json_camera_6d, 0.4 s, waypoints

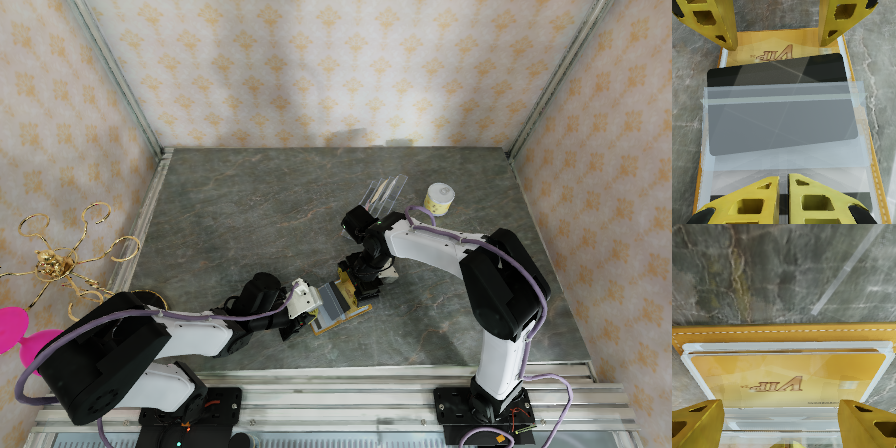R 33 165 859, -35 65 68, 42 75 -50, 55. L -52 205 838, 71 7 71, 41 77 -49, 0. Camera 829, 2 -56 -83
{"right": {"position": [0.033, 0.165, 0.859], "rotation": [0.837, -0.114, 0.536, 0.424, 0.753, -0.503], "gripper": 0.055}, "left": {"position": [-0.052, 0.205, 0.838], "rotation": [0.577, -0.634, -0.515, 0.412, 0.770, -0.487], "gripper": 0.000}}

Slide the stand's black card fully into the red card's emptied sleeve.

{"right": {"position": [0.025, 0.172, 0.857], "rotation": [0.839, -0.107, 0.534, 0.424, 0.744, -0.517], "gripper": 0.054}, "left": {"position": [-0.060, 0.217, 0.845], "rotation": [0.607, -0.644, -0.466, 0.418, 0.757, -0.503], "gripper": 0.000}}
